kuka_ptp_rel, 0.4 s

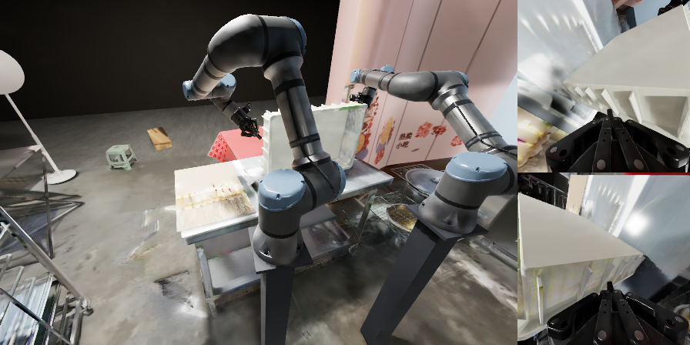R joints -96 -151 -29 -125 117 -59, 704 -381 280, -46 51 -73, 52 -52 -68, 0. L joints -68 -122 -83 -105 60 61, 575 247 281, -32 -67 -67, -33 -59 74, 0. Camera -411 431 671, 84 -15 -51, -18 -98 0

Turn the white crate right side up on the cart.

R: PTP_REL {A1 -2.07, A2 14.15, A3 -31.52, A4 34.04, A5 5.13, A6 -7.52}
L: PTP_REL {A1 2.22, A2 10.00, A3 -19.60, A4 29.51, A5 -3.61, A6 4.88}
L: GRIP(0.0)
